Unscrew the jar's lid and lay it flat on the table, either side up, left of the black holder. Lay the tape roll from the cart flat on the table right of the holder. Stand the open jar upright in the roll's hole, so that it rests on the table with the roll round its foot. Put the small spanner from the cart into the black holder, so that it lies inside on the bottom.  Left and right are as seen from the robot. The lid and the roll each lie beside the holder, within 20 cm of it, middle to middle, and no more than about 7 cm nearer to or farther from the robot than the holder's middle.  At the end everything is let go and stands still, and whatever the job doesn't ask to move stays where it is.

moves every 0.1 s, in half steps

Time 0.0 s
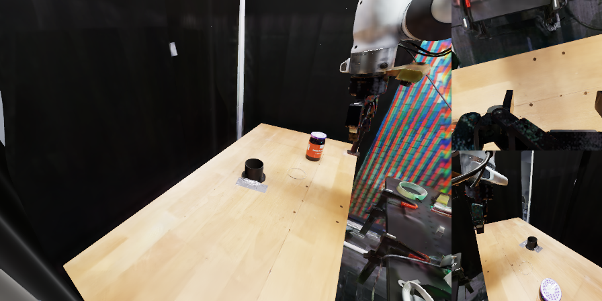C530 R594560367514598489425503434087e680450317

R492504529501510503500e485498512
R483518608504536508500e454496544
R485540719509570511500e414498591
R491538697506560508500e420500587
R521564769511578506500e400510629
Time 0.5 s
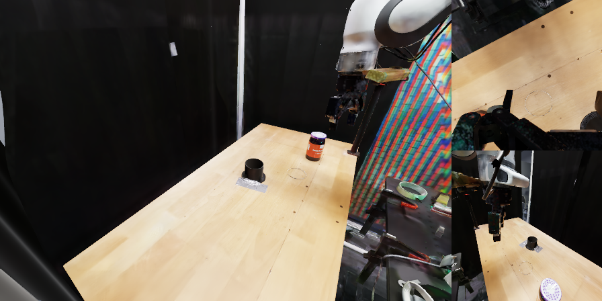C530 R594564391504599490410499457087e673450325

R558584811516592503500e399524656
R551568745515572501500e422524624
R584574739513570498500e432534627
R572560682512556496500e450532599
R546536621510538495500e469522566
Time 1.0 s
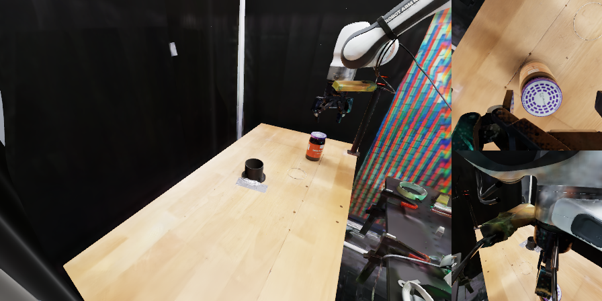C530 R608577435499600497400499501087e662453345

R520518566506520496500
R495502526505510497500
R487494508503504499500
R492492504
R498494506
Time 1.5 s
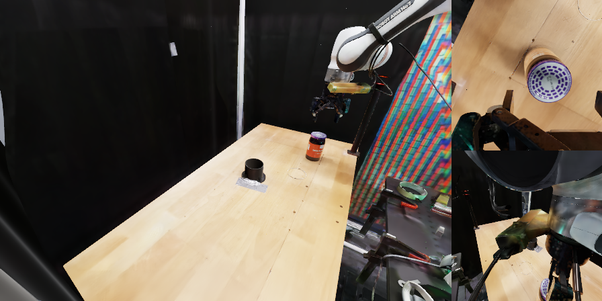C530 R608578440499600499400499506087e660455350

R504496506
R505498504
hold
hold
hold
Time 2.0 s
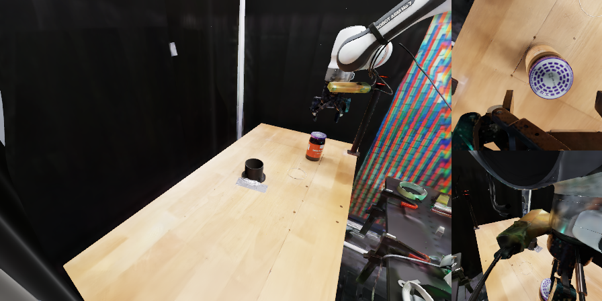C530 R609578441500600500400500507087e659455350

hold
R496528501
R491552503
R487568506
R489558509
R489552509
R490542509
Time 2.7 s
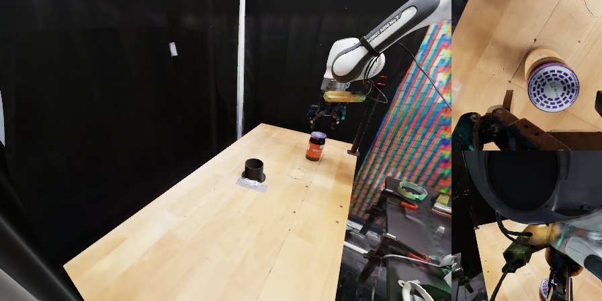C530 R608587441501600499400501507087e656458354

R489536509
R489532507
R489526507
R492522506
R492522506
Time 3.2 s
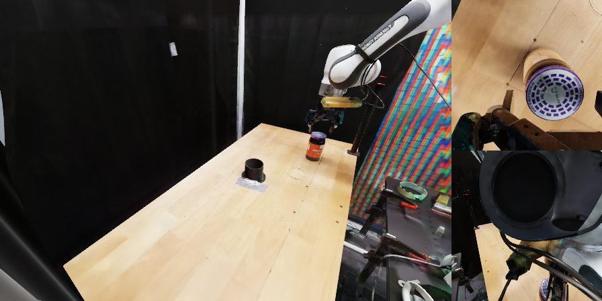C530 R607592441501600499400501506087e654459357

R492522506
R492524504
R492520504
R494516504
R494510504
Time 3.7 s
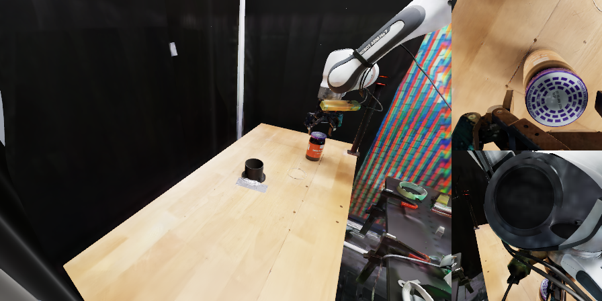C530 R607595441501600499400502506087e653460359

R494506504
R492504504
R492502504
R495504503
R496504501
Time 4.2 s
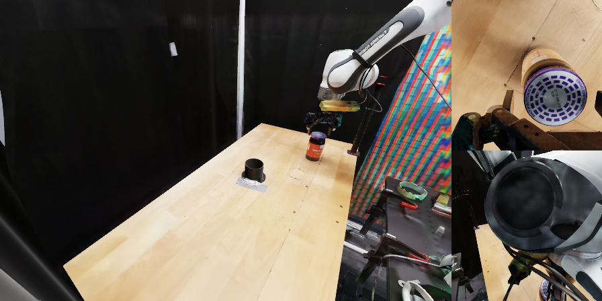C530 R607596442501600499400501507087e653460359

R496502499
hold
hold
hold
hold
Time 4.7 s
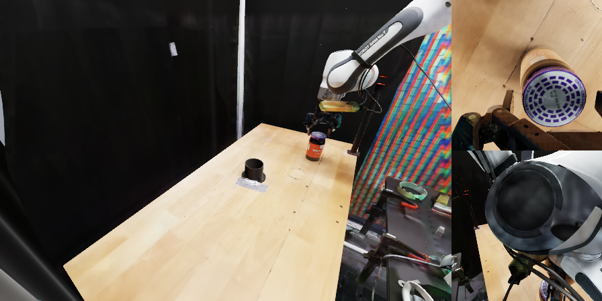C530 R606596442500600499400500508087e653461359

R500498500500498500460
R500498500500498500460
R500500500500498500460
R501500498500500500460
R501500498501500498460
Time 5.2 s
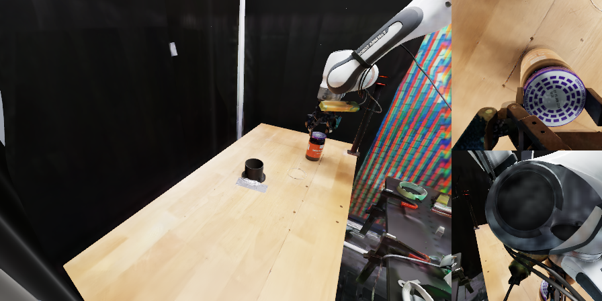C530 R606596442500600499400500507067e653461359

R501500498501500498460
R501500498501500498460
hold
hold
hold
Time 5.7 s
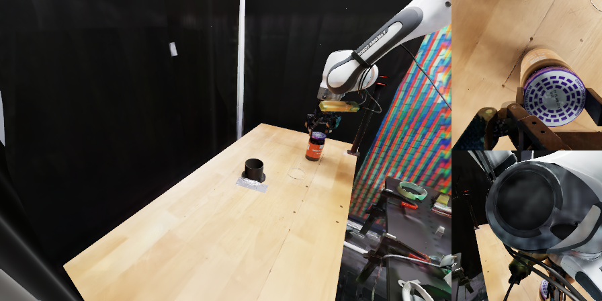C530 R606596442500600499400500507067e653461359

hold
R503506499
R503512499
R503512499500490500490
R503512499500478500490
R503512499500440500490
R503512499500410500490
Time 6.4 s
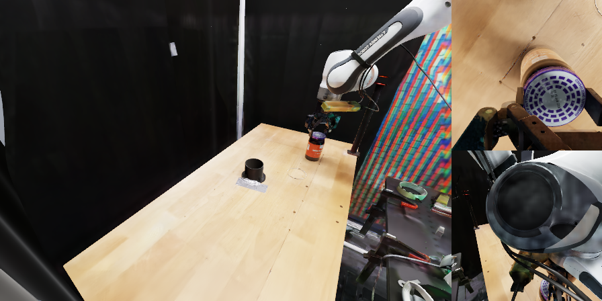C530 R606596442500600500400500490067e653461359

R504512499500380500490
R506512500500360500490
R506512500500350500490
R506512500500344500490
R506512500500342500490
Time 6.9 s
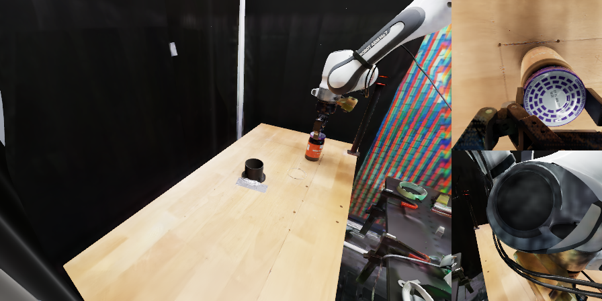C530 R606596442500600500446500416067e654461360

R506512500500342500490
R506512500500340500490
R506512500500340500490
R506498500500388500490
R506486500500436500490
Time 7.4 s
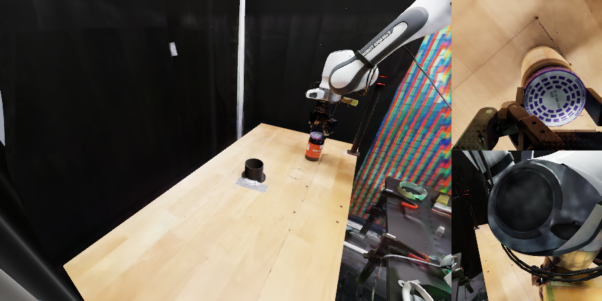C530 R606596442500600500532500405067e656460361

R506464500500470500490
R506442500500484500490
R509444499501490498490
R509454499500494500490
R509468497
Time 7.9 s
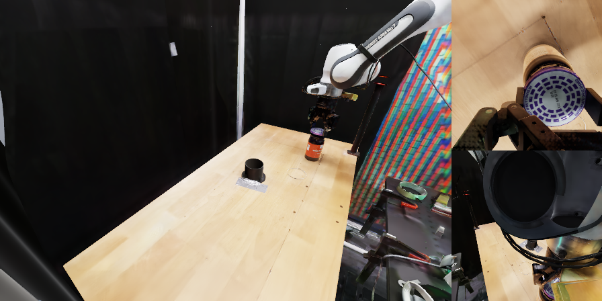C530 R605591442500600501540501408066e658459359

R511480498
R512486496
R510488495
R509488497
R505490497
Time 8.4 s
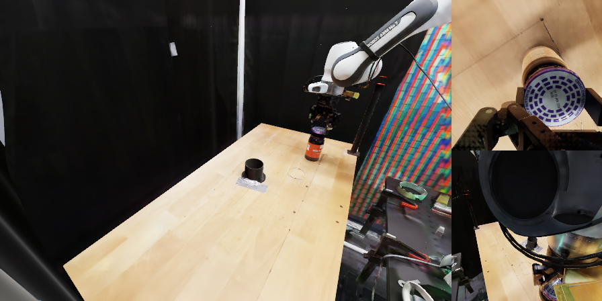C530 R607589442500600500541500409066e659459358

R501492496
R499496496
R499500496
R499502497
R501504498
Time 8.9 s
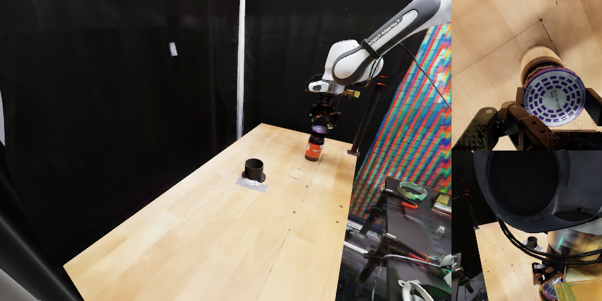C530 R607588442500600500542500409066e659458357

hold
hold
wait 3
R475496487
R449492470
R426488456
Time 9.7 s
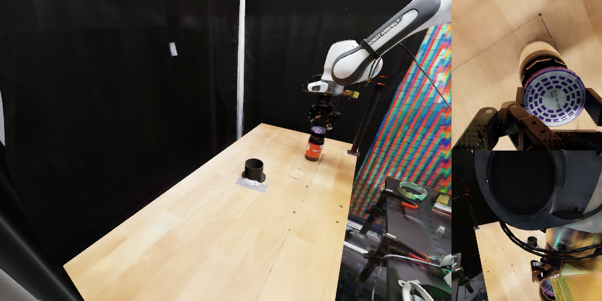C530 R604588440500600499543500410066e658458357

R436488459
R432490456
R432492456
R426494452501506496490
R441496461501506496490
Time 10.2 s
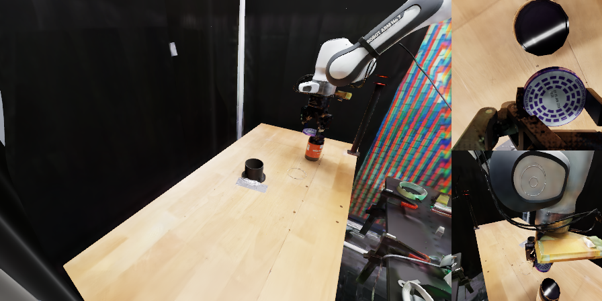C530 R590587431498600500543500410066e656458355

R437496462501504496490
R434494463501504496490
R425494460501504496490
R438496471502504494490
R436500470502504494490
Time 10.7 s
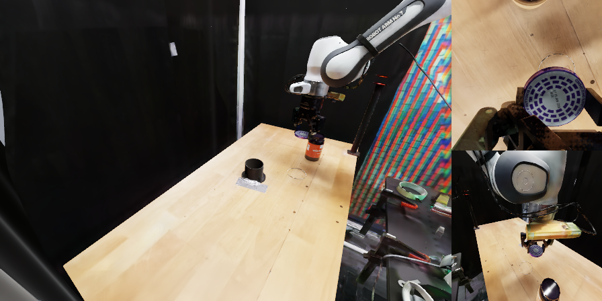C530 R578586422498600499543500410066e653458353

R432504469502504494490
R421506465502504494490
R435508474502504494490
R431510475502504494490
R427512473502504494490
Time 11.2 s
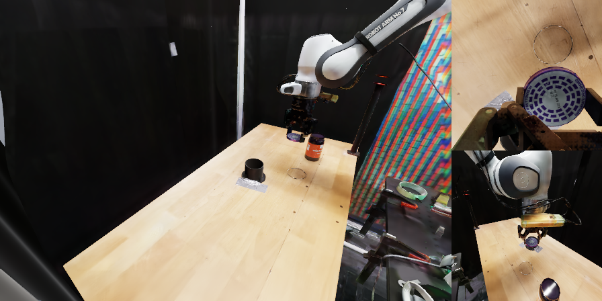C530 R567585414497600499543501410066e650459352

R416512468502504494490
R430512476502504494490
R427514473502504494490
R425516473502504494490
R416516468502504494490
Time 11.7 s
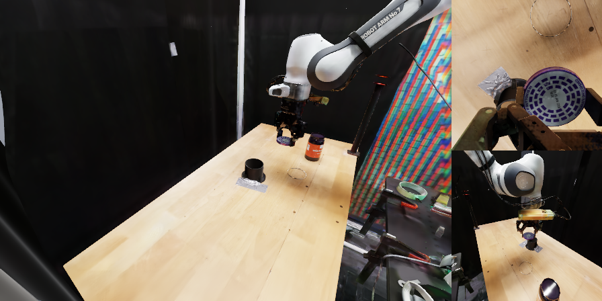C530 R555585406498600499543500410066e645461353

R430516476502504494490
R426520475502504494490
R422524474502504494490
R414526467502504494490
R428526476502504494490
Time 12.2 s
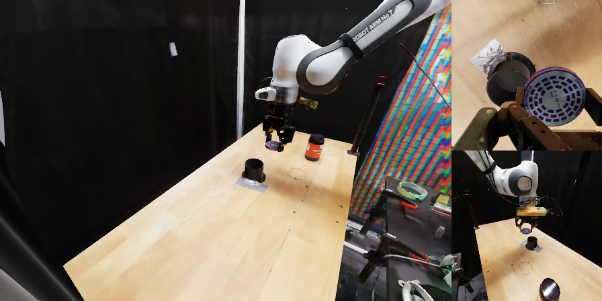C530 R542586397498600498543499410066e640464355

R426532475504504495490
R424536474504504495490
R415540469504504495490
R430536476504504495490
R430546476504504493490
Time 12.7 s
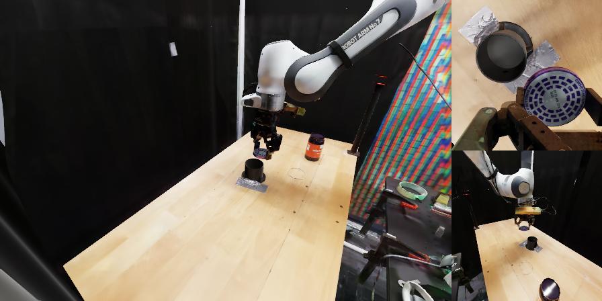C530 R531589390498600498543499410066e632470356

R429554478504506493490
R422562474504506495490
R436554485506504496490
R439566488506504496490
R442576491506504494490
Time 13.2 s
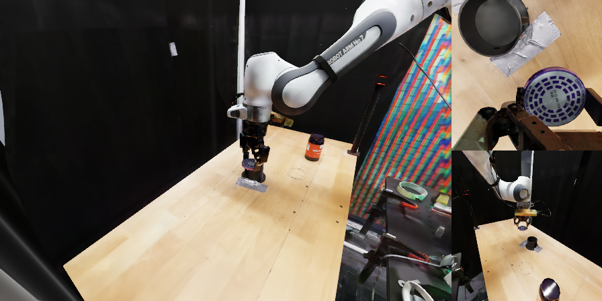C530 R520597383498600497544498410066e625477358

R439586488506506494490
R449576494508506494490
R454586497508506496490
R461590504508504496490
R464592507509504499490
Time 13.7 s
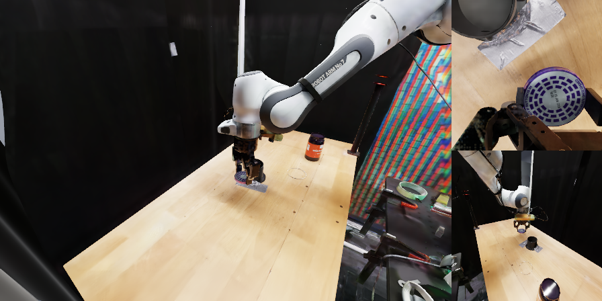C530 R514608378500600496543496410066e617486359

R467580510509504499490
R472574509509504499490
R475566511509504499490
R477562511511504499490
R481556513510504501490
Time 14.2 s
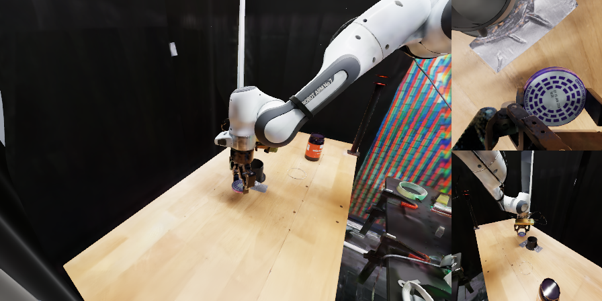C530 R512617378500600496543496410066e613492360

R483552513510504501490
R485548514511504499490
R487544515509504499490
R485542512509504499490
R485542512509504499490
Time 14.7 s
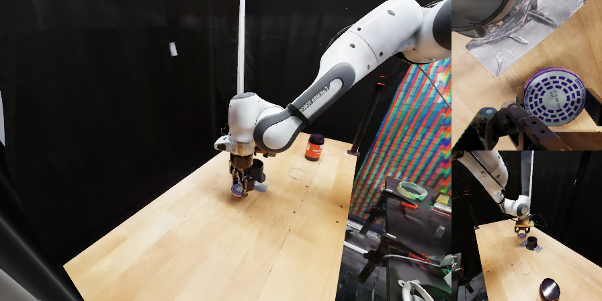C530 R512621378500600496543496410066e612495361

R488542511511504499490
R488538511511504499490
R488534511511504499490
R488528511510504501490
R487526513510502501490
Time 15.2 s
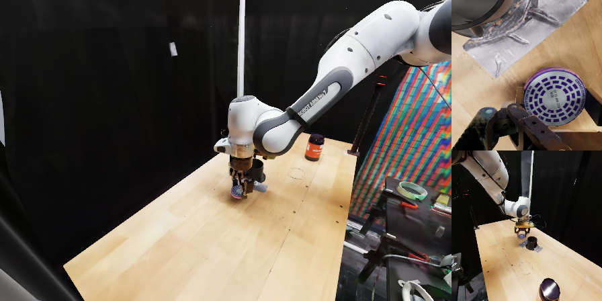C530 R511623378500600496542496410066e611497360

R489526513511502499490
R492526512509502499490
R491524508506504500490
R492518504
R494508504
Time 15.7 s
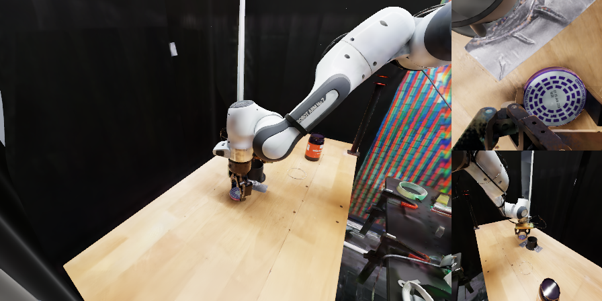C530 R510627379500600499541499409066e610499360

R497500503
hold
hold
hold
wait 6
R504500499501500498514
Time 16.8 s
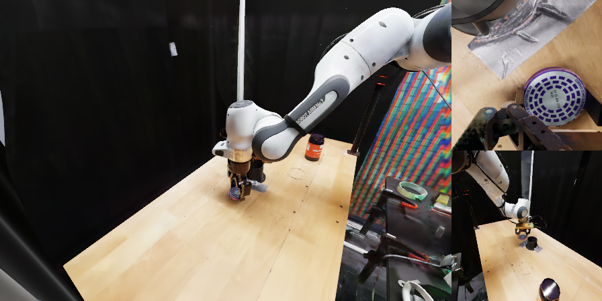C530 R510627380500600500541500409066e609499360

R504500499501500498513
R504500499501500498513
R504500499501500498506
hold
hold
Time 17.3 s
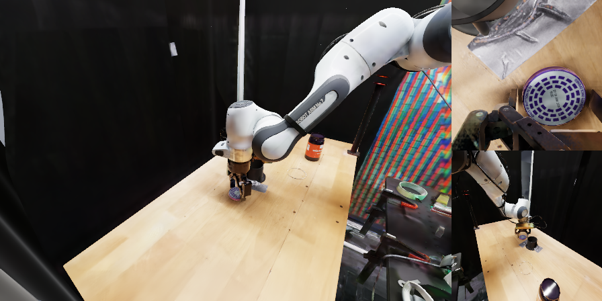C530 R510627380500600500541500409078e610499360

hold
hold
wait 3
R500470500
R500440500
R523402501
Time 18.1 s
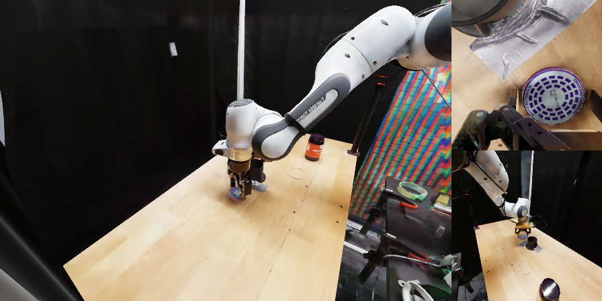C530 R510624380501600501541500409078e611497359

R546372501
R583364498
R615368497
R641382495494500500460
R616418488494498500460
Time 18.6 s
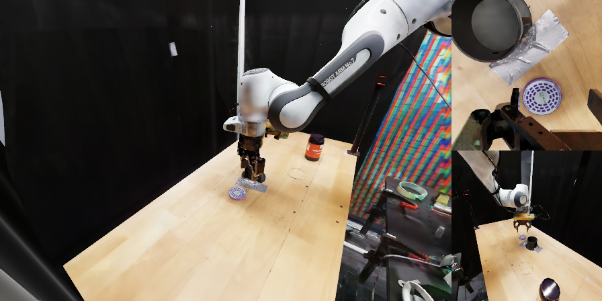C530 R522603383502600503540502408070e621480357

R618426487493496502460
R597442482492496504465
R580452483494494506475
R561460487494494506485
R547466486496494507495
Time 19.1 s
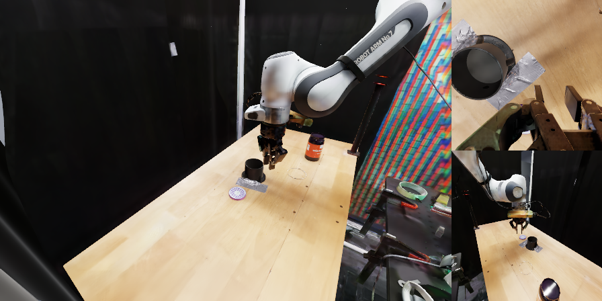C530 R538595383504600502540501408030e633468353

R534472488495496509500
R523476487495496509500
R518478489495496509500
R514478490495496509500
R514478490495494509500
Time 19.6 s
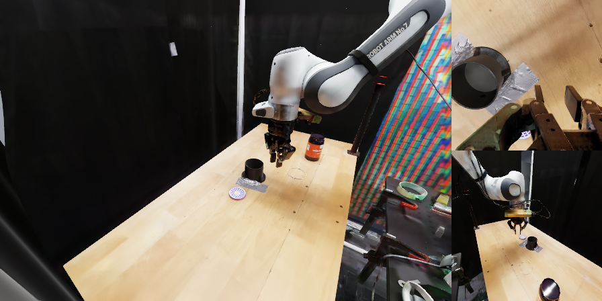C530 R543593383504600502539501408030e637464351

R514478490495494509500
R508480490495494509500
R503482491495496509500
R497484491495496509500
R495486490495496509500
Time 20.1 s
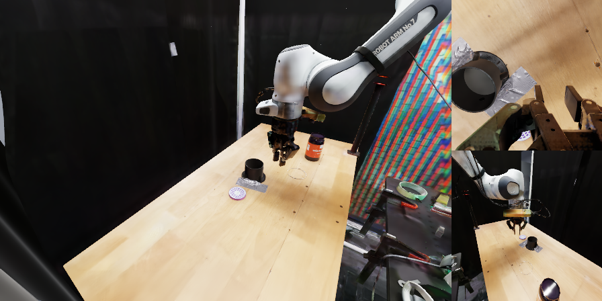C530 R545592383504600502540501408030e639463350

R492488491495496509500
R492488491495496509500
R496490494496496505500
R499492496
R499496497
